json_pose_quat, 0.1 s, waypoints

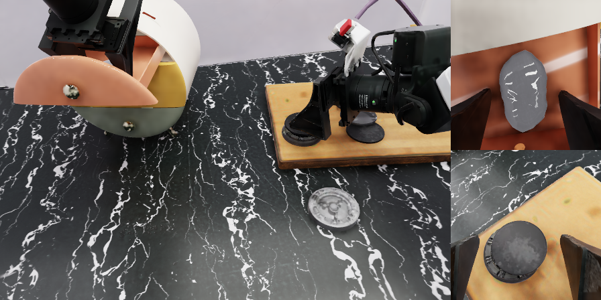R 425 -176 76, 66 69 -27, 72 -70 -2, 88. L 412 156 203, 46 -17 -87, -36 -93 -1, 74. Camera -49 4 433, 73 -3 -68, -10 -99 -6
{"right": {"position": [0.425, -0.176, 0.076], "rotation": [0.243, -0.738, -0.305, -0.551], "gripper": 0.088}, "left": {"position": [0.412, 0.156, 0.203], "rotation": [0.042, 0.951, -0.178, 0.250], "gripper": 0.074}}

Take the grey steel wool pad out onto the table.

{"right": {"position": [0.426, -0.176, 0.076], "rotation": [0.244, -0.735, -0.311, -0.551], "gripper": 0.089}, "left": {"position": [0.414, 0.155, 0.212], "rotation": [0.045, 0.949, -0.169, 0.263]}}
